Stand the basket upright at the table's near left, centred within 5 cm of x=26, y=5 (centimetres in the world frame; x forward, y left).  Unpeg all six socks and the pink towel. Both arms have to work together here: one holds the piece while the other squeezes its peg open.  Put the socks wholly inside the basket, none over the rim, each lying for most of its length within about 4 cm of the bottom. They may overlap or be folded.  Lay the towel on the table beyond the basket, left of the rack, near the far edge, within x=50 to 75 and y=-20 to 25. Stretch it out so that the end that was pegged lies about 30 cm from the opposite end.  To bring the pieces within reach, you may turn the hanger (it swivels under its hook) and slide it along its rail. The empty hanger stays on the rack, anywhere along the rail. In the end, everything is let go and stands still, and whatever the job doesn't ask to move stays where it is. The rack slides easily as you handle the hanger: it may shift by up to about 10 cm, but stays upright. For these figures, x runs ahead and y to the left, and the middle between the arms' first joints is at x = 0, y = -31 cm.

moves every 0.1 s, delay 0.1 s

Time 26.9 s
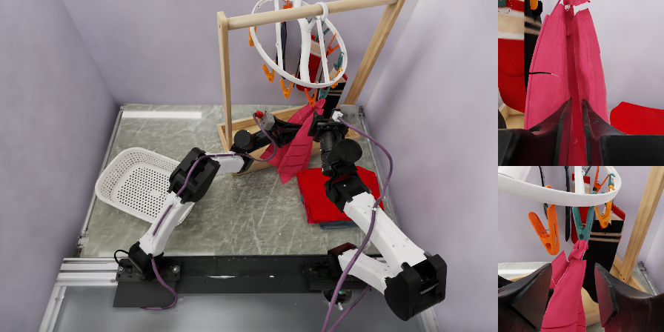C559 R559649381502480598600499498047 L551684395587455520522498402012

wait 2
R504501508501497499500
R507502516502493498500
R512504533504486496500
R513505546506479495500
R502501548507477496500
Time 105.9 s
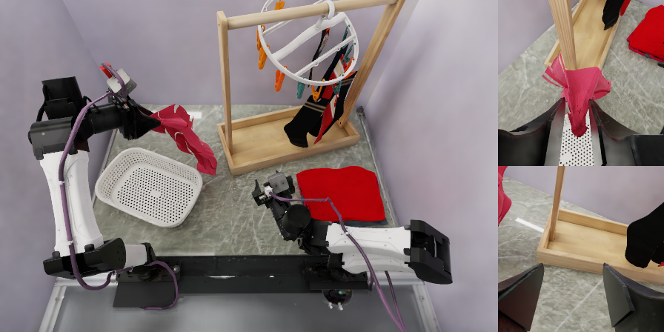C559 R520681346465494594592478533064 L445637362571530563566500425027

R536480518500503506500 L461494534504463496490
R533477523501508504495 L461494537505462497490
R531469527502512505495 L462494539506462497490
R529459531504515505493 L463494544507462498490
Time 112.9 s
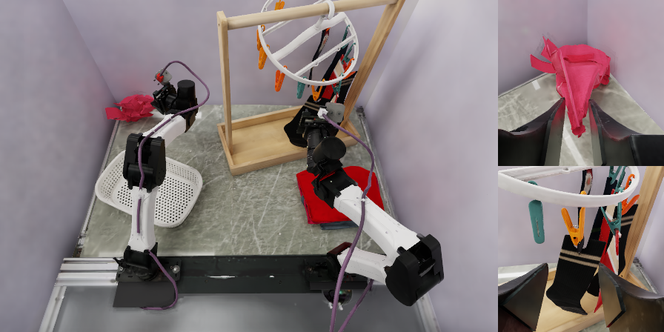C559 R554650383511480597599498488055 L413697435414510551551503586027

L502501496
L502500496
L502500497
L502500497
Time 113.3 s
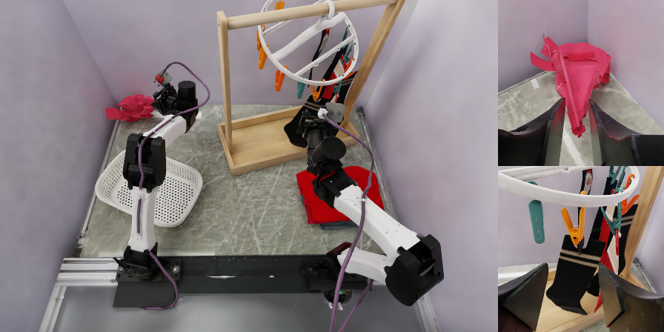C559 R554650383511480597599498488055 L413698435414510550551502586027

L502500497
L502499498
L501498499
L500498500
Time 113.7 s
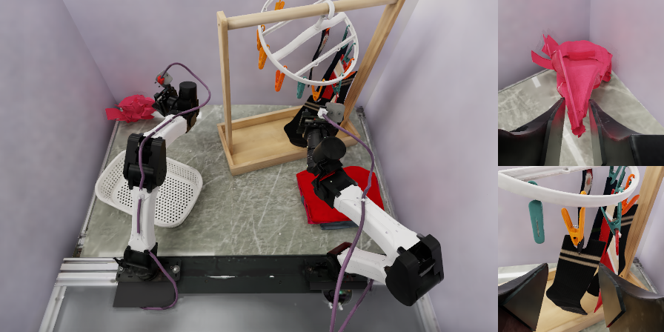C559 R554650383511480597599498488055 L414698434414511549550502587027

L499497501
L500497501
L500497501
L499497501
L499497501
L503499498500501499490
L507501495
L516504487500504499490
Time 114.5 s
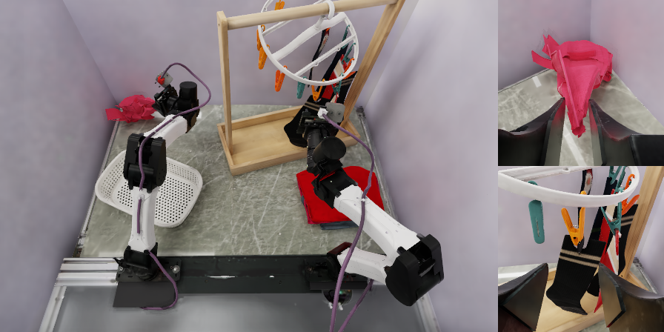C559 R554650383511480597599498488055 L414698434413511549549502587027

L524510480499506498490
L530518474498507498490
L532520475499507497490
L529526476498507496490
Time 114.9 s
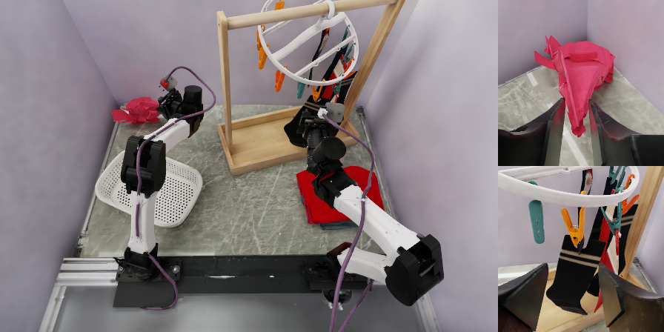C559 R554650383511480597599498488055 L419697429416512552553502585027

L526530476496507496490
L523535476495507495490
L522540477493507494490
L522544477492508493490
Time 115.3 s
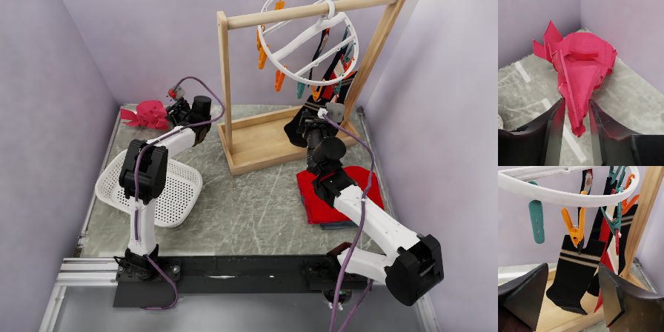C559 R554650383511480597599498488055 L429701420420516558559500581027

L522547477491508492490
L521547477490508492490
L521545478491508492490
L516538482492507493490
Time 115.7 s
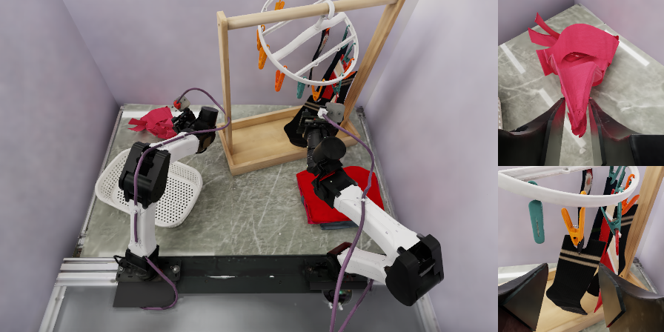C559 R554650383511480597599498488055 L435710415425523562564500577027

L512533484493505495490
L507525490494504497490
L504521492495503498490
L502519493495502499490
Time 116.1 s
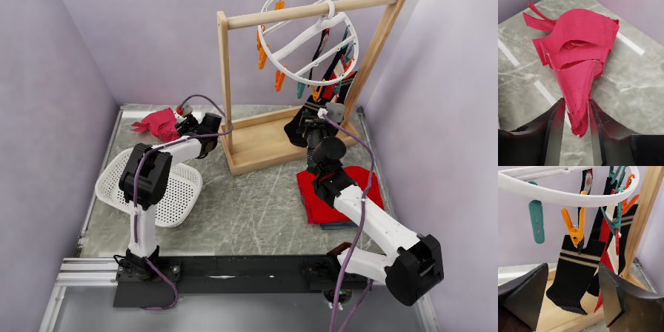C559 R554650383511480597599498488055 L439714412428528564566499575027

L501518493495502499490
L501518494495502500490
L501517494495502500490
L501515495495502500490
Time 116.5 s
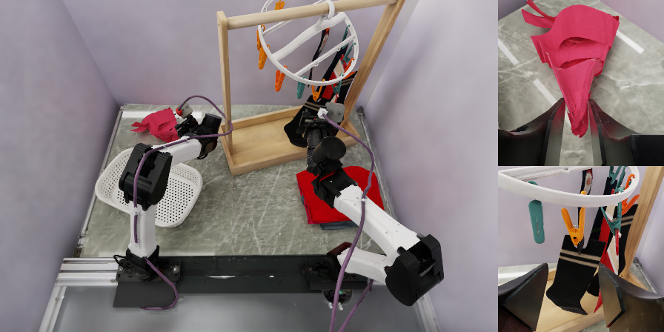C559 R554650383511480597599498488055 L439716411429529564567499575027

L501511497497501500490
L501508498
L500506499
L500505499
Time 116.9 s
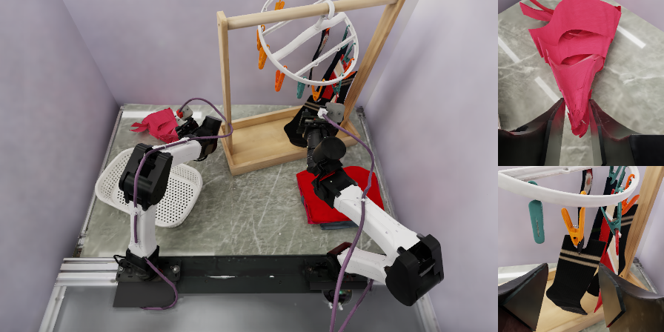C559 R554650383511480597599498488055 L439718410430531564568500574027

L499504500
L499503500
L499503500
L499503500
L499503500
L499503500
L499503500
L500502501
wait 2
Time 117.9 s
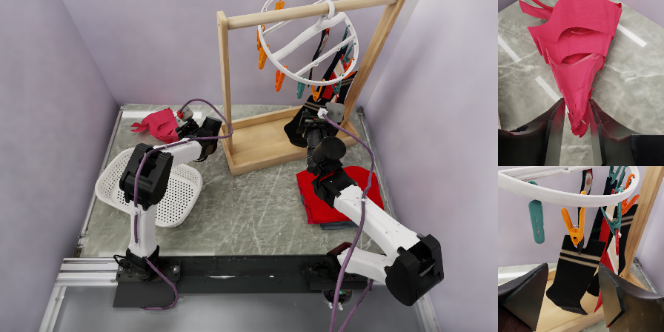C559 R554650383511480597599498488055 L439719410430532564568501574027

hold
L500497501
L500497501
L500501501498500498490
L501505501496500496490
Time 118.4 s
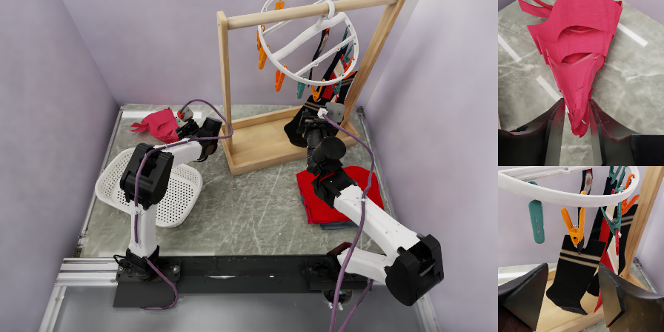C559 R554650383511480597599498488055 L439719410430532564568502574027

L502514501491501490490
L504521502487501485490
L506526501485502482490
L502529498483501482490
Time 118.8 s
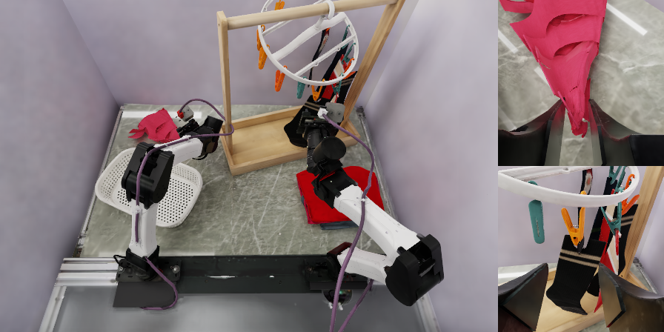C559 R554650383511480597599498488055 L441722410433541563569501572027

L500526495484501485490
L501521495487500488490
L501512496491500491521
L501505498495500494521
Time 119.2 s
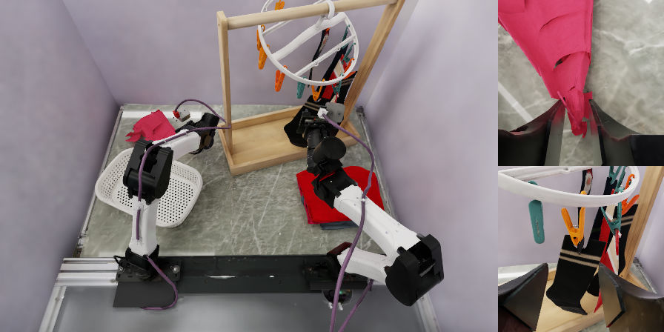C559 R554650383511480597599498488055 L442729410440556557569502572027

L499502499497500496520
L498499501499499497500
L497498502
L497497502
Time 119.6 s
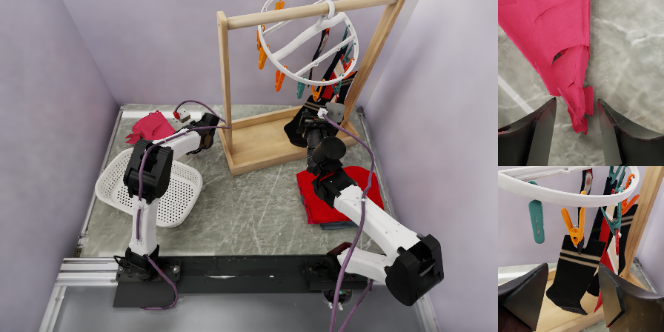C559 R554650383511480597599498488055 L442731409442560555570502571047

L497497503
L498497503
L500498502
L502494499
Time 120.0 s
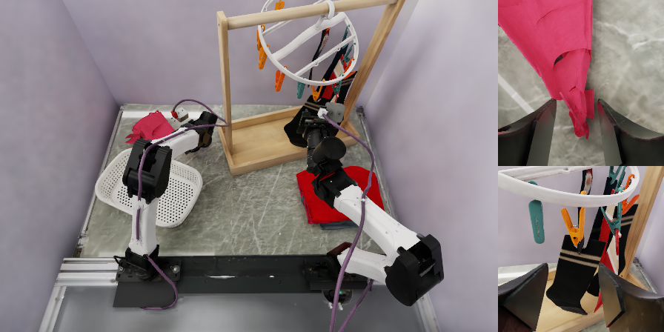C559 R554650383511480597599498488055 L441730409442561554569501572047

L503489498500500498500
L506477496500500496500
L508467494500500494500
L505457496501499491500
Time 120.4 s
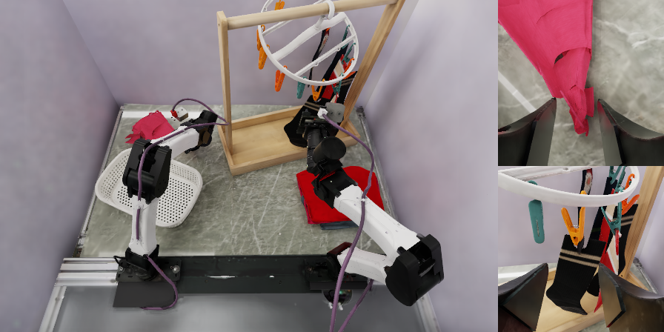C559 R554650383511481597599498488055 L442729409443563553569501573047

L501450497503498488500
L489448506507496483500
L476452513510493478500
L466459521512491474500
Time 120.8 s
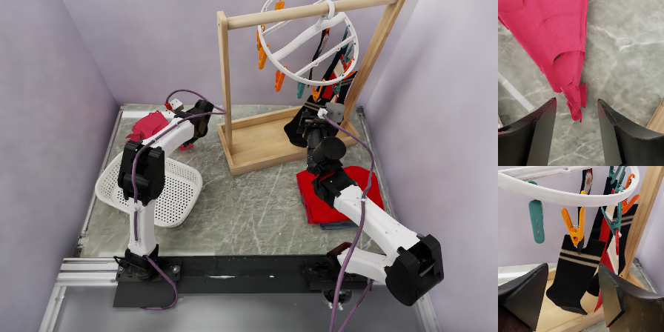C559 R554650383511481597599498488055 L441719410449568553566492575047

L464464527513490471500
L468469530513488468489
L474472533513486465489
L478482533511483461474
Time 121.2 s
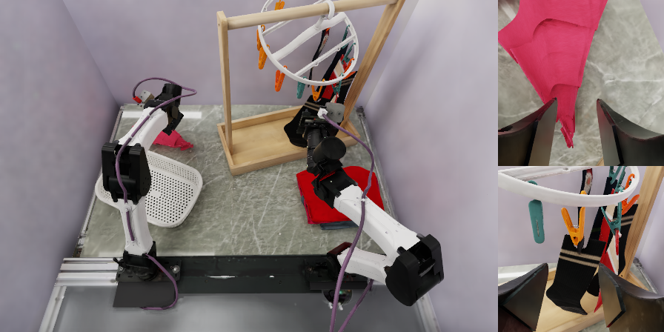C559 R554650383511481597599498488055 L426709418460574554549468581041

L479498533507480458482
L481512528502480458476
L484514525501480458487
L493509518501485466484
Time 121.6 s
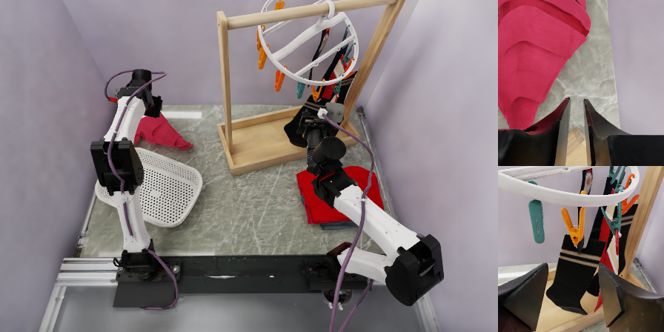C559 R554650383511481597599498488055 L415706430476581554514448584011

L500502512501489473494
L508498506501495483500
L510496503501498490500
L511498501501501494500
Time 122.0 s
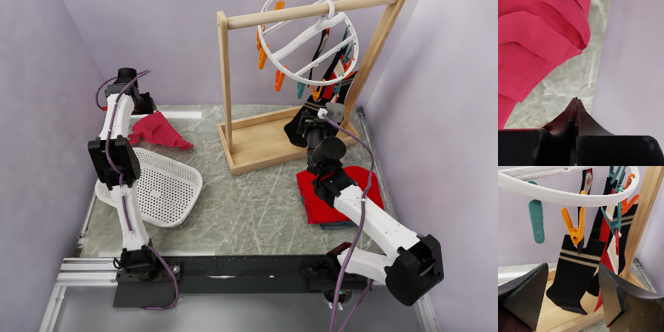C559 R554650383511481597599498488055 L410708434488585552489447584000

L509499501501501497500
L508498502
L507499502
L505499501
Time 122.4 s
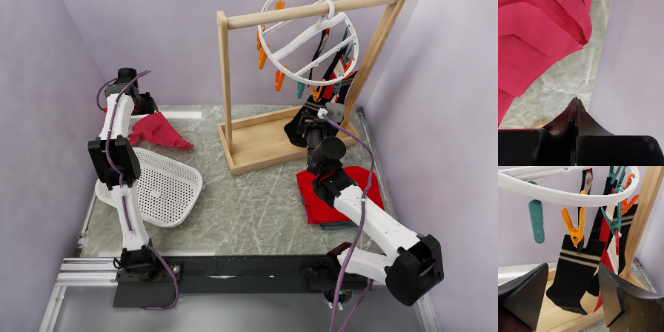C559 R554650383511481597599498488055 L411708434490585552487448584000

L503499501
L502499501
L502499501
hold
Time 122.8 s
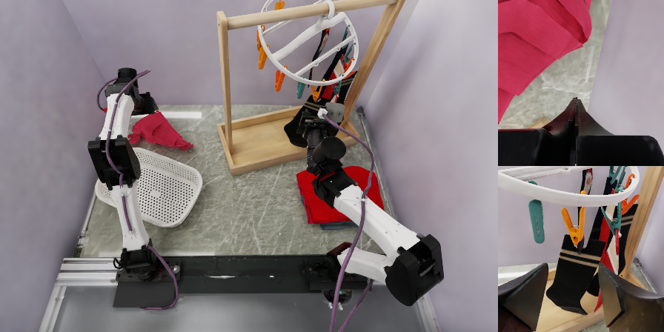C559 R554650383511481597599498488055 L412708434491585552487447584000

hold
hold
L501498500
L501497500
